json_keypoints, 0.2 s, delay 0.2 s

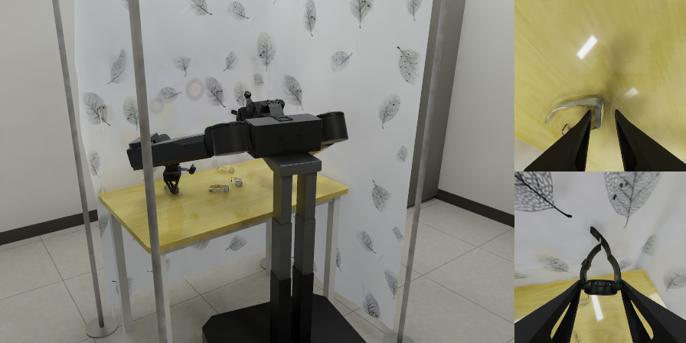R 718 -75 278, 88 8 -48, 8 -100 -1, 57. L 556 326 26, -2 -1 -100, -94 34 1, 35. Base. Camera -1331 667 794, 87 -34 -34, -37 -93 0
{"right": {"points": [612.8, -84.1, 334.8, 714.8, -36.8, 277.9, 721.2, -113.2, 277.5]}, "left": {"points": [557.6, 327.4, 145.5, 529.7, 335.6, 25.9, 581.5, 316.6, 25.2]}, "base": [0.0, 0.0, 0.000]}

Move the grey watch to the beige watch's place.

{"right": {"points": [612.9, -84.1, 334.8, 715.6, -46.7, 277.7, 720.4, -103.2, 277.5]}, "left": {"points": [557.0, 323.1, 134.9, 545.4, 324.5, 15.1, 564.2, 317.5, 14.9]}}
